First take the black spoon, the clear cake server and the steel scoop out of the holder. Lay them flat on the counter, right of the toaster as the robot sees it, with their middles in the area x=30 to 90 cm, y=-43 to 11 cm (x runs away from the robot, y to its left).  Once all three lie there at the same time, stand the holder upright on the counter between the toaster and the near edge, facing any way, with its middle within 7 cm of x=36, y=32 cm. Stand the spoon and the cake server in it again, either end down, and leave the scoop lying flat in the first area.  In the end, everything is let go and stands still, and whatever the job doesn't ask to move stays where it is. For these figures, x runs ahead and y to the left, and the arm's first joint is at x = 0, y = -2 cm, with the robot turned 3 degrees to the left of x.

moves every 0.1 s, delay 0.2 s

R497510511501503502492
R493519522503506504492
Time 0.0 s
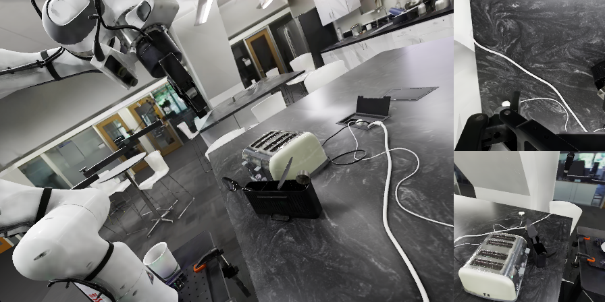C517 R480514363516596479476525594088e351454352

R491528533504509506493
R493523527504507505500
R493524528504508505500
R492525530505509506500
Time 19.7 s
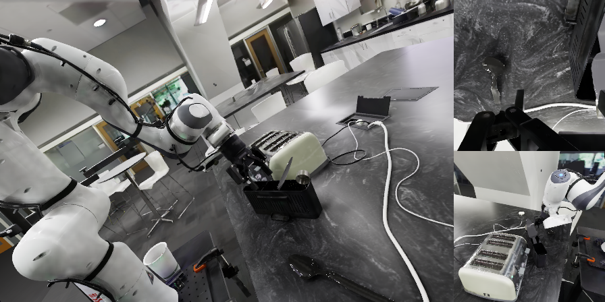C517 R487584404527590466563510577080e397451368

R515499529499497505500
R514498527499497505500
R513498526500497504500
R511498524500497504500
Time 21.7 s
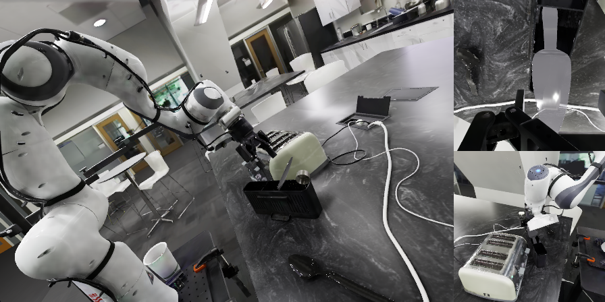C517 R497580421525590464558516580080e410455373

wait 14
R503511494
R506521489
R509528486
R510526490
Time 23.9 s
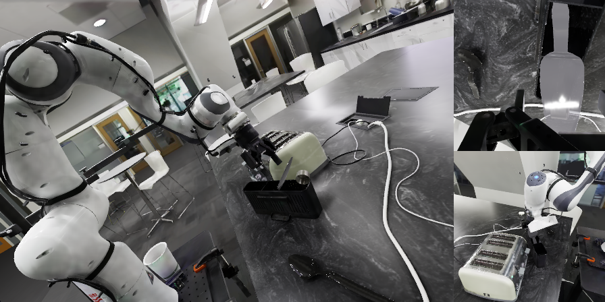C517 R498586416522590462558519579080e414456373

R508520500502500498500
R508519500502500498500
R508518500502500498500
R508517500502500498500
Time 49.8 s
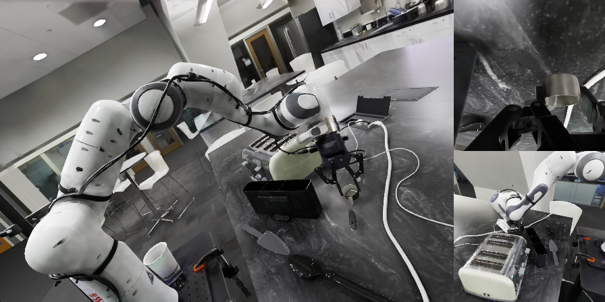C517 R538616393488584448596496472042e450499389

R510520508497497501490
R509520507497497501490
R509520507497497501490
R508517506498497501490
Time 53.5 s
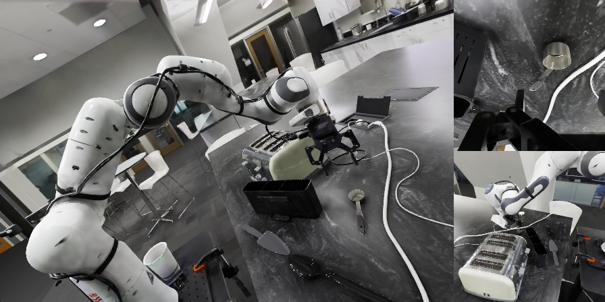C517 R539602403493586450599501488080e446492389

R450474506511476505500
R451476506511476505500
R452477506511477504500
R453479507512477504500
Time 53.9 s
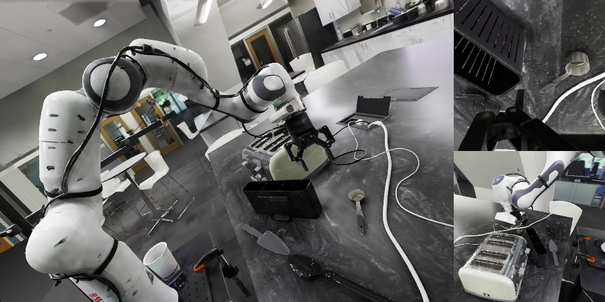C517 R528594408499591459599506511080e436476385

R453481508512477504500
R454483508512477504500
R455484508512477504500
R455486509512477505500
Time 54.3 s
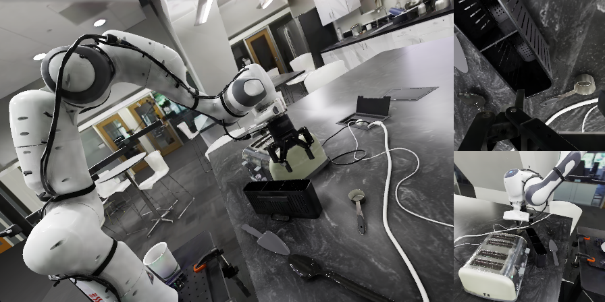C517 R516591413503596471593508535080e427465379

R456487509512478504500
R469489504508484503500
R472490503507486502500
R475492504507486502500
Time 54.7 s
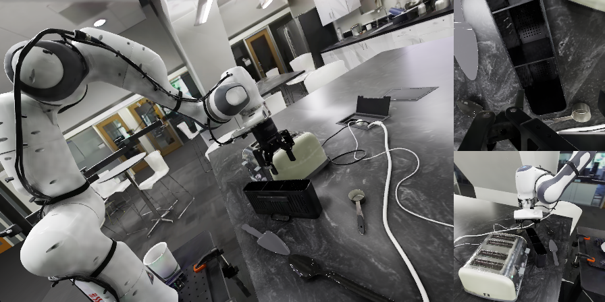C517 R504588417503599484583507556080e418459374

R476493506508486502500
R482493503506490501500
R484493501504492501500
R486493501504492501500
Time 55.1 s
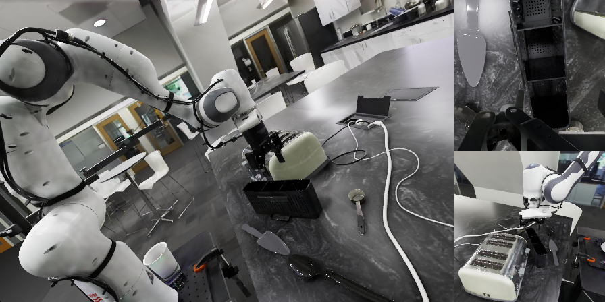C517 R497588420502600492574504567080e413456372

R487494502504493501500
R488494502504493500500
R489494502503494500500
R489494502503494500500
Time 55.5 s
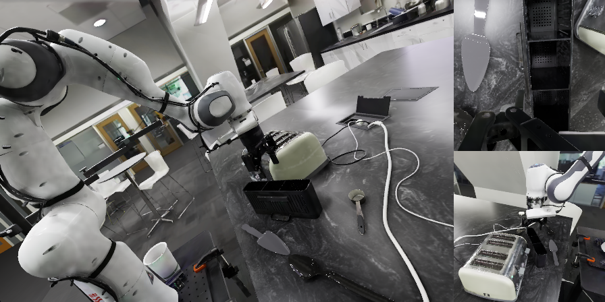C517 R493587421500600496569503573080e410454371

R490494502503494500500
R493494501503495500500
R495494500502497500500
R498494499
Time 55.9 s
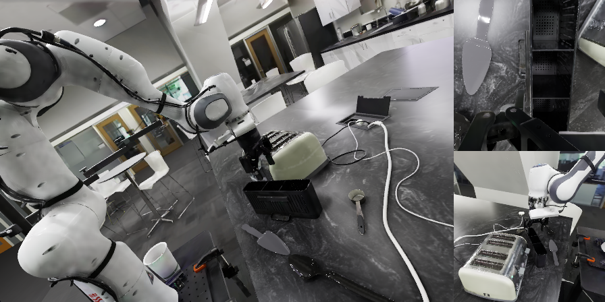C517 R490587422500600499564501577080e408454371

R499494499
R499494499
R499494500
R499495499
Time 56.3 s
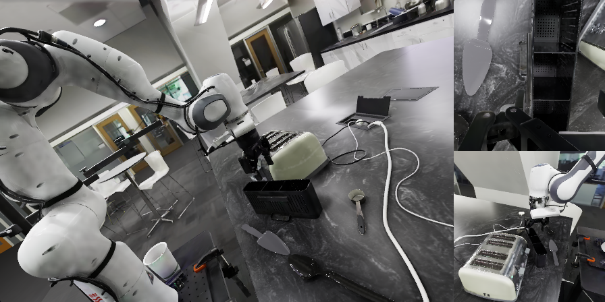C517 R489587422500600500563500578080e407453370

R499496499
R499498499
hold
hold
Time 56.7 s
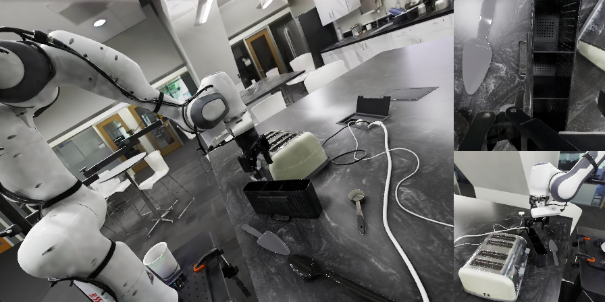C517 R489586422500600501563499578080e406453370

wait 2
R501516500
R501528500
R502537501
R504532501
R506531501
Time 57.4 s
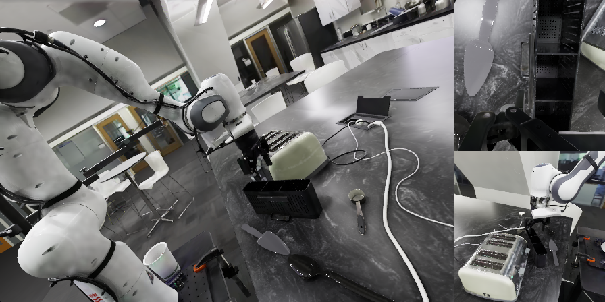C517 R488588422500600501563500578080e407453370

R508527501
R508524501
R508522501
R507520501
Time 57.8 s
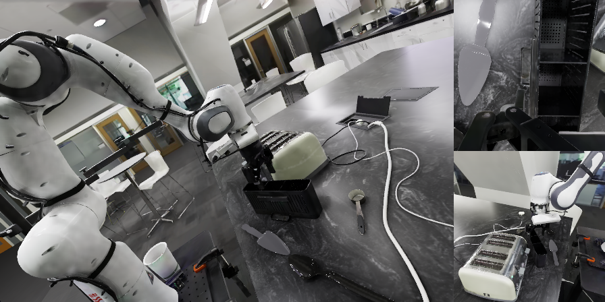C517 R488596422499600501562500578080e412455372

R507518501
R507517501498502498500
R507516501498502498500
R507516502
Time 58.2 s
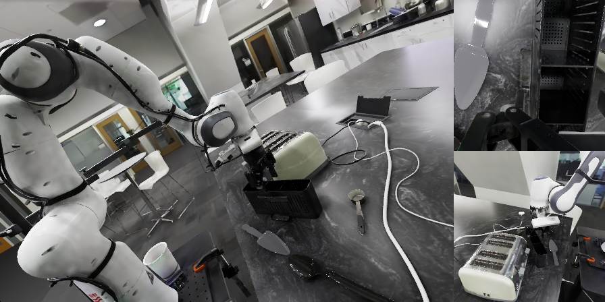C517 R488600422499600501562500579080e415457372

R506514502
R506511503
R506509503
R506507503
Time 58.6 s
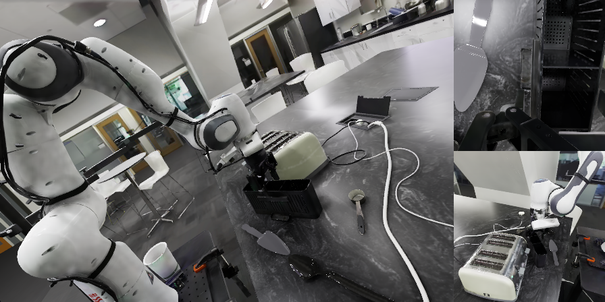C517 R488603421499600501562500578080e417458373

R506506503
R506506503
R506506503
R504505503
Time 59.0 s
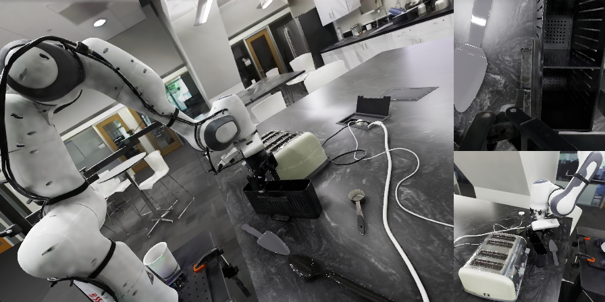C517 R488603421499600501562500578080e417458373

R503503502
R502501501
hold
hold
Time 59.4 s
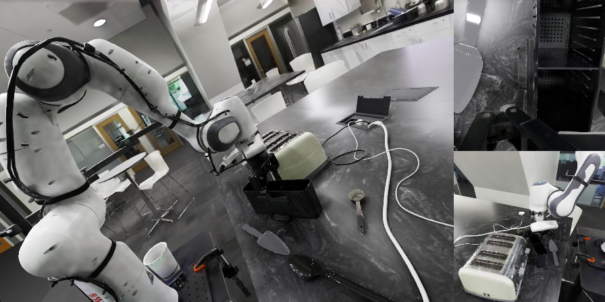C517 R489605422500600500563500578080e419459374

hold
hold
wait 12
R499499499500500500460
R499499499500500500460
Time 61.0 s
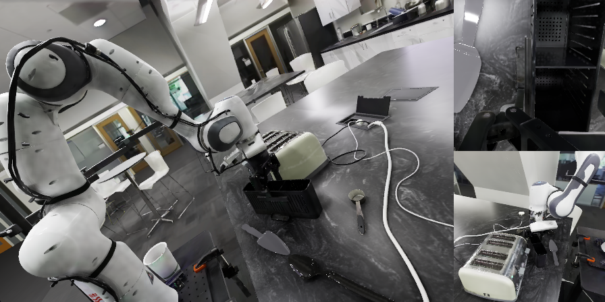C517 R490605422500600500563500578080e419459374

R499499499500500501460
R499499500500500501460
R499500500500500501460
R499500500500500501460
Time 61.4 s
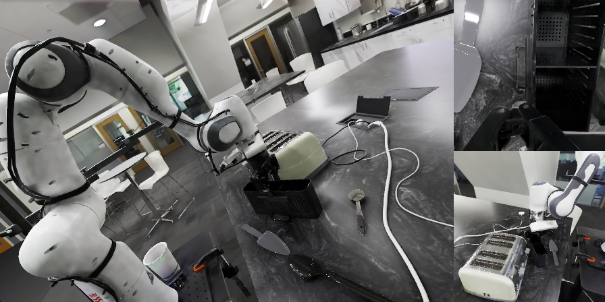C517 R490605422500600500563500578061e419459374

R499500500500500501460
hold
hold
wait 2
R489485510501503500490
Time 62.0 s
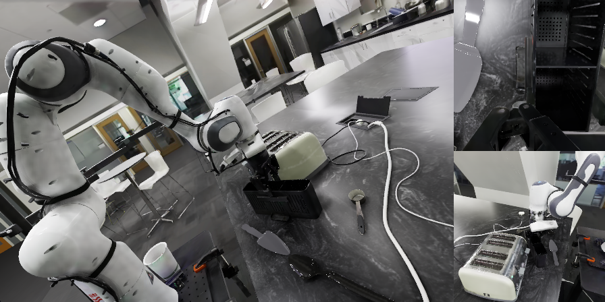C517 R490605422500600500563500578061e419459374

R479471521501505500490
R471472530500508499490
R466477534500510498490
R462486535500511498490
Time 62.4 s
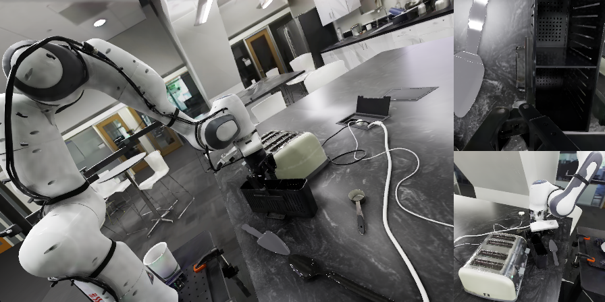C517 R487602425498600500565501576061e417458374

R471494525500509499490
R472497524500510499490
R473498526500511499490
R470498530500512498490
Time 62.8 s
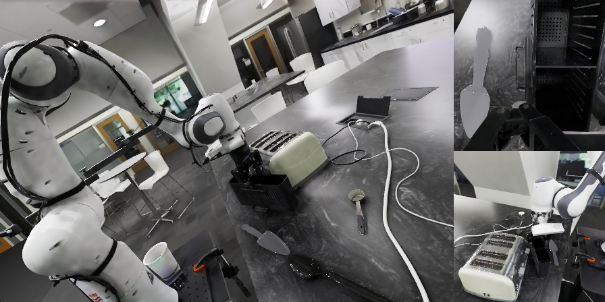C517 R476598435499600500570501571061e411456376

R476498526500509498490
R475498527500509498490
R474497528500510498490
R474498529500510498490
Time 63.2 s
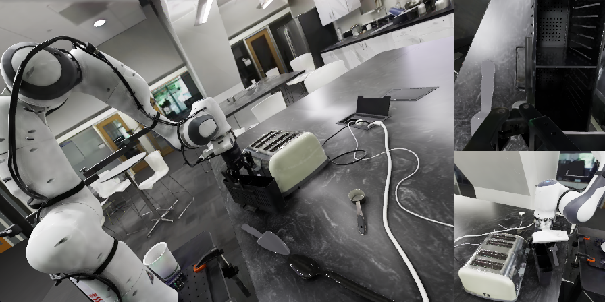C517 R467598443498600500576502565061e409456378

R477498526500509498490
R482503522500507498490
R488507517500506498490
R492511514500505498490
